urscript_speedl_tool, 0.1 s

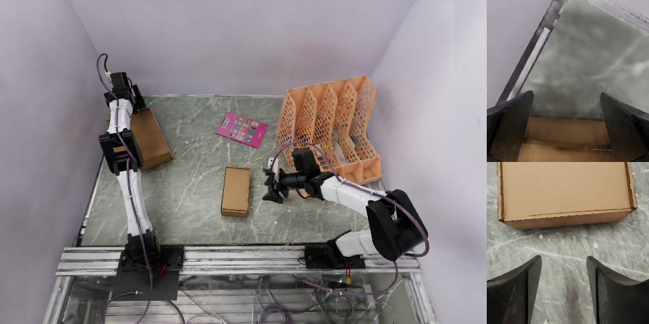R 114 869 414, -83 55 12, 15 1 99, 56. L -471 895 811, -37 68 63, 87 3 49, 83. Camera 943, 3 85 52, 100 -4 0

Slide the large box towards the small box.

speedl(in_tool([0.000, 0.000, 0.000, 0.00, 0.00, 0.00]), a=5) # right
rq_move(98) # right
speedl(in_tool([-0.003, -0.003, -0.004, 0.00, 0.00, 0.00]), a=5) # left
rq_move(22) # left
